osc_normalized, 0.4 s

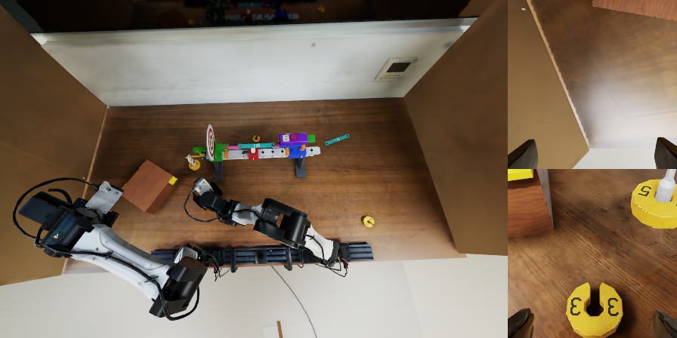R 276 254 49, 63 62 -47, 70 -72 -3, 63. L 140 496 292, 26 47 -84, -35 -77 -54, 62. Camera 40 22 909, 35 0 -94, -3 -100 -1

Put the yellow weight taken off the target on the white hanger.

[0.043, 0.046, -0.058, -0.003, 0.006, 0.014, -0.38, 0.000, 0.000, 0.000, 0.000, 0.000, 0.000, -0.36]
